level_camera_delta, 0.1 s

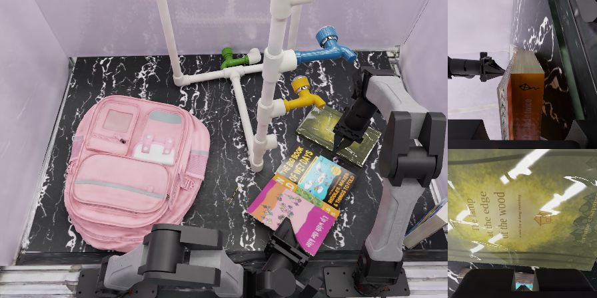R 289 906 522, -17 98 -6, 81 10 -58, 0. L 130 911 309, 57 20 79, -13 98 -16, 30. Camera 953, -2 86 51, 100 3 0

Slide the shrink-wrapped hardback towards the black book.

R502516504502501499500 L500500500500500500470
